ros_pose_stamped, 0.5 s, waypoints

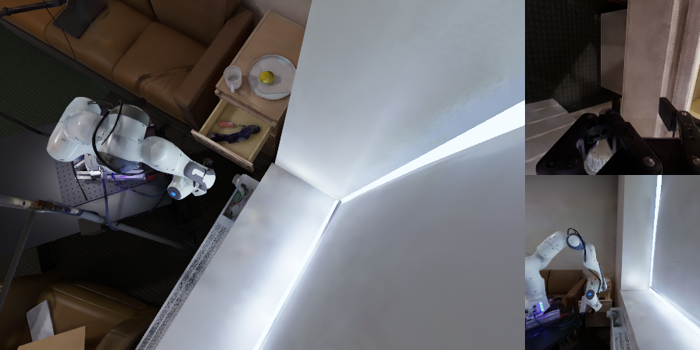R 401 -150 -81, 48 45 -76, 56 51 65, 50. Camera 535 -617 1452, 7 21 -98, 95 -32 0
pose: {position: {x: 0.4013, y: -0.1501, z: -0.0807}, orientation: {x: 0.375, y: 0.859, z: 0.320, w: 0.137}}
gripper: {position: 0.0498}

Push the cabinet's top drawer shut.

pose: {position: {x: 0.4628, y: -0.1156, z: -0.1668}, orientation: {x: 0.378, y: 0.850, z: 0.334, w: 0.152}}
